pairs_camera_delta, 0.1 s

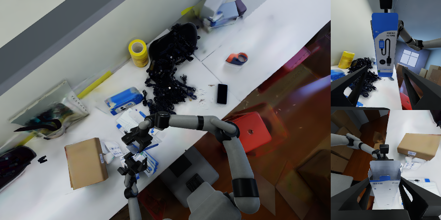R -145 186 896, -35 81 47, -72 -55 42, 61. L -139 242 978, 44 -84 -31, 73 54 -42, 84. Camera 1295, 0 -15 -99

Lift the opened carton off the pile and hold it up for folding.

R: position x=-1 y=-1 z=-3 rotation rx=+0.0 ry=-0.5 rz=+0.2 grip=-10 | L: position x=+2 y=-1 z=-1 rotation rx=-0.2 ry=-0.4 rz=+0.0 grip=-1
